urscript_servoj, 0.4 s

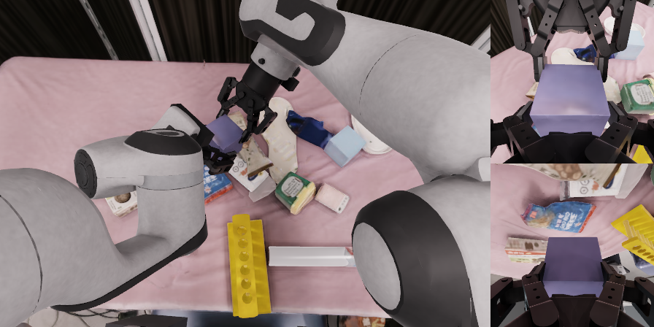R joints 12 29 5 -96 35 96 1, 501 53 195, -54 46 -71, -66 -75 1, 61. L joints -35 -7 13 -149 -111 167 81, 468 82 188, 52 -46 -72, -65 -76 1, 85. Camera 164 4 845, 36 2 -93, 7 -100 1
servoj([0.2170, 0.5110, 0.0928, -1.6711, 0.6025, 1.6817, 0.0183]) # right
rq_move(72) # right
servoj([-0.6182, -0.1272, 0.2249, -2.6091, -1.9437, 2.9220, 1.4091]) # left
rq_move(0) # left

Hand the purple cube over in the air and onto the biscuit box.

rq_move(194) # right
servoj([-0.6088, -0.1482, 0.2216, -2.6213, -1.9407, 2.9200, 1.4093]) # left
